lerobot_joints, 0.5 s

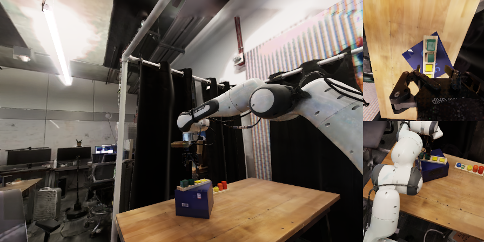R joints 9 32 1 -72 -2 103 84, 705 116 198, -1 0 -100, 97 26 -1, 75. Camera -59 514 366, 90 -41 14, -41 -91 -5
{"j1.pos": 9.0, "j2.pos": 31.7, "j3.pos": 0.9, "j4.pos": -71.6, "j5.pos": -1.6, "j6.pos": 102.5, "j7.pos": 84.3, "grip.pos": 92}

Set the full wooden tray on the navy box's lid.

{"done": true}
